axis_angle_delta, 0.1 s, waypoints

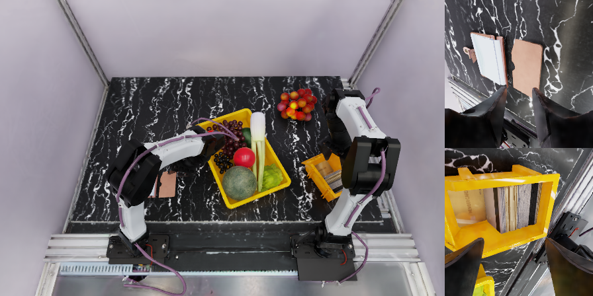R 257 -368 130, -27 -42 -87, -79 -42 44, 74. L 251 198 72, 26 57 -78, 0 -81 -59, 32. Camera -172 14 963, 50 1 -86, 0 -100 -1

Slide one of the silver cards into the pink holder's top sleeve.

right position: 0.0 -0.1 0.1; rotation: 0.32 0.11 0.94 0.5; gripper: 7.5
left position: 0.3 1.7 1.7; rotation: -0.93 0.32 0.15 18.6; gripper: 3.2
